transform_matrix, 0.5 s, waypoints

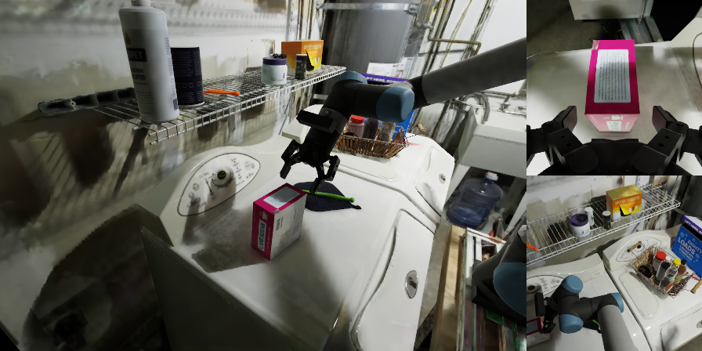R 511 178 155, 8 64 -76, 99 -13 -1, 85. Camera 275 679 498, 48 -71 -51, -81 -59 5
matrix: 0.102 0.992 0.078 0.511 0.755 -0.128 0.643 0.178 0.648 -0.006 -0.762 0.155; gripper: 0.085

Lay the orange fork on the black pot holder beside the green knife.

matrix: 0.293 0.916 0.276 0.638 0.801 -0.392 0.452 0.146 0.522 0.089 -0.848 0.282
